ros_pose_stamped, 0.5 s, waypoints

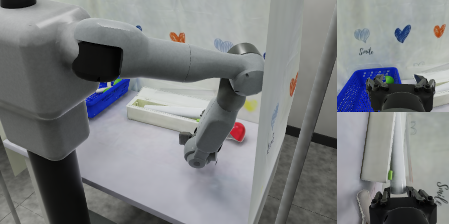R 548 -267 93, 95 26 -20, 15 18 97, 43. L 418 217 221, 96 -14 -25, -15 -99 0, 89. Camera -493 -652 840, 73 40 -56, 48 -88 0
right_pose: {position: {x: 0.5478, y: -0.2667, z: 0.0927}, orientation: {x: 0.427, y: 0.645, z: 0.477, w: 0.418}}
right_gripper: {position: 0.0430}
left_pose: {position: {x: 0.4185, y: 0.2169, z: 0.2213}, orientation: {x: 0.789, y: -0.059, z: 0.610, w: 0.045}}
left_gripper: {position: 0.0894}

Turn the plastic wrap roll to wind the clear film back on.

right_pose: {position: {x: 0.5545, y: -0.2635, z: 0.1085}, orientation: {x: 0.502, y: 0.701, z: 0.378, w: 0.339}}
right_gripper: {position: 0.0000}
